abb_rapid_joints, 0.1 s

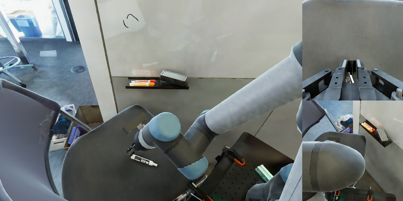R joints -169 -75 139 -183 -92 3, 457 213 40, 48 5 -87, 12 -99 1, 17. Camera 129 414 648, 55 -48 -68, -65 -76 0
MoveAbsJ [-169.2,-74.9,139.0,-183.1,-92.4,3.3], vmax, fine, tool0;
g_MoveTo 16.6;

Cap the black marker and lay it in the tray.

MoveAbsJ [-170.1,-76.0,140.1,-183.2,-91.0,0.8], vmax, fine, tool0;
g_MoveTo 0.4;
